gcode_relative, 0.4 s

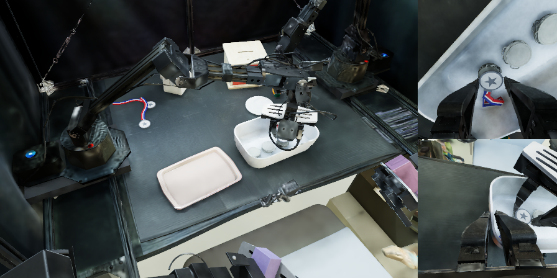R -144 -167 72, -86 8 -51, -3 98 20, 5. L -169 -82 34, 1 0 -100, 62 78 0, 38. Camera -635 377 680, 62 -28 -73, -41 -91 0

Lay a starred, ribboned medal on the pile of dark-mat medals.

T1 G91 G1 X0.0 Y0.0 Z0.0 A0.0 B0.0 C0.0 S0.9
T2 G91 G1 X0.0 Y0.4 Z-0.7 A0.0 B0.0 C0.0 S24.9
